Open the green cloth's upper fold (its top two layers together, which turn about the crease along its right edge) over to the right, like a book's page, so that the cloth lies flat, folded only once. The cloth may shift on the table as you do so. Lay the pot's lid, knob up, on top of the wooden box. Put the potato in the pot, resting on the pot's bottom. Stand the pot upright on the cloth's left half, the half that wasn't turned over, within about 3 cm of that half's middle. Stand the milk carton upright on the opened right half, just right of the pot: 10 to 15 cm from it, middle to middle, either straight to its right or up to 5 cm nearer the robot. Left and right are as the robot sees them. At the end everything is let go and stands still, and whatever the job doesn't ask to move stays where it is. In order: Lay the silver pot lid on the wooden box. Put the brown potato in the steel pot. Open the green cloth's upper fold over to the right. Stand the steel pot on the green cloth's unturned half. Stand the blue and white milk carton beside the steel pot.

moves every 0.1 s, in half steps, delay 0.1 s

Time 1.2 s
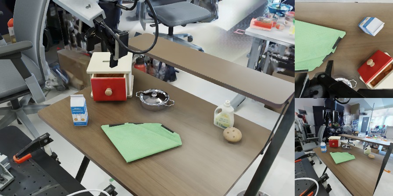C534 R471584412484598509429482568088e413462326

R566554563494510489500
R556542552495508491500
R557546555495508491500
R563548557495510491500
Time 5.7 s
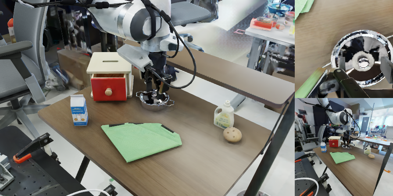C534 R507633446500600499442500581052e440508367

R499506506502500501488
R498504504
R497504503
R497504503
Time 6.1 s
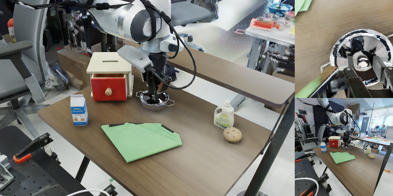C534 R507633447500600500442500581035e440509367

R497504503
R497504503
R497504503
R497504503
R497504503
R497504503
R497504501
R497504501
R497504501500500500464
R497502501500500500464
R498502499500500500467
R500504496498500499477
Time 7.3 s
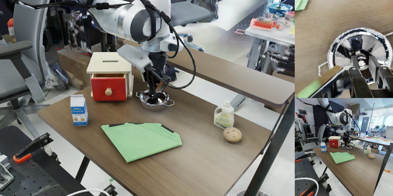C534 R507633447500600500442500581020e440509367

R498504495498500499482
R498504495498500499482
R498460495498500499482
R498418495
R489376500
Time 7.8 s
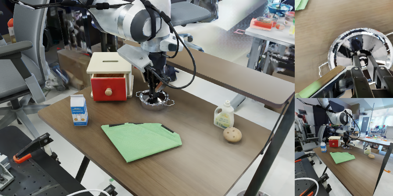C534 R507633448500600501442500581017e440508367

R481336505
R477356499
R455360505
R437372510493502501490
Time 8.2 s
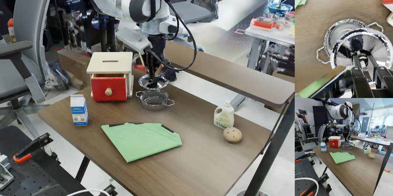C534 R506618452500600503441498581017e437502366

R420398518493502501490
R414418524494500499490
R415434525494500499490
R416454523492500499490
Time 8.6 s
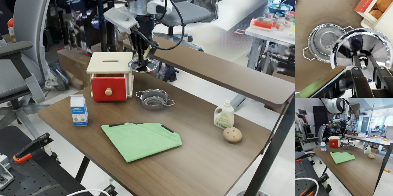C534 R496607459499600503442497581017e432498366

R419466522492502499490
R423470522493502497490
R426478525493500497490
R431482525494500498490
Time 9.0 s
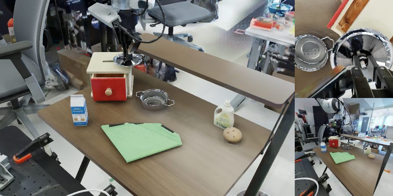C534 R483606466499600503442497581017e427497368

R440488522494500498490
R457486514494500498490
R474492511495500496490
R483496508
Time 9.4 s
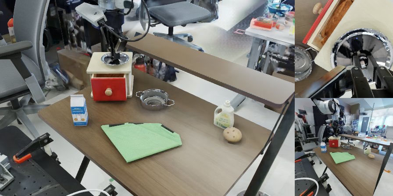C534 R473608471498600502442498581017e424498370

R490498509
R493496510
R497494512
R497490512
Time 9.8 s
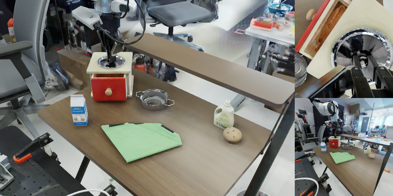C534 R470612472498600500442498581017e423499372

R497490512
R495494511
R495498511
R496496509
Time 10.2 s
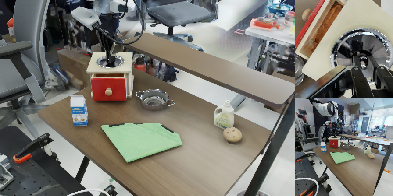C534 R469612473498600501442499582017e422500372

R498496506
R498496504
R499496502
R499496502
R499496502
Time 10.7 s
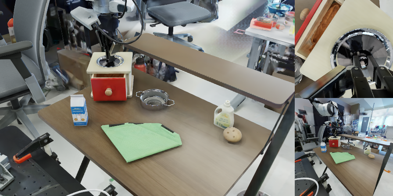C534 R469612474499600501442499581017e422500372

R499496502
R501496503
hold
R503496499
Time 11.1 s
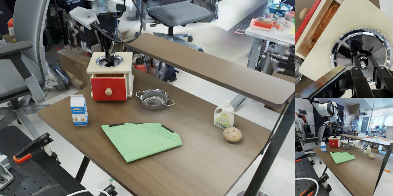C534 R468612474500600500442500581017e422501373

R503496499
R503496499
R503496499
R503496499500500500540
R503496499500500500540
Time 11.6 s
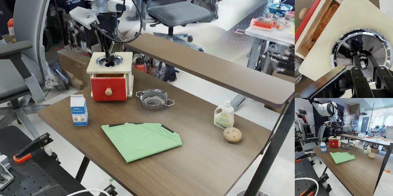C534 R468612474500600500442500581018e422501373

R503486499500500500540
R503476499499500502540
R523462482499500502540
R543450462499500502540
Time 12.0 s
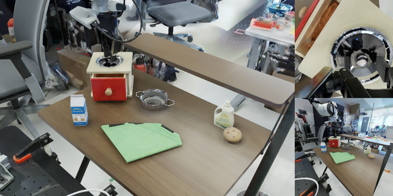C534 R469611475501600501442500581049e422500373

R554444445497500501535
R562452431500490500526
R562462420503480499517
R554474421505474498508
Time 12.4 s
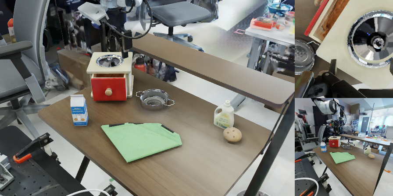C534 R478607471502600501442500581084e425498370

R554484419508474497500
R554488419511474496500
R555490417511472496500
R536488431508478497500
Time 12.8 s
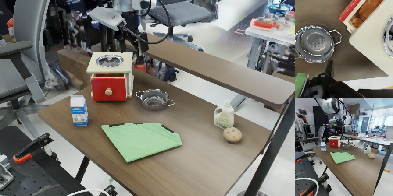C534 R490607462504600505434499575088e428494366

R535488432507480499500
R537488433509480499500
R546490428509478499500
R535488439509482499500
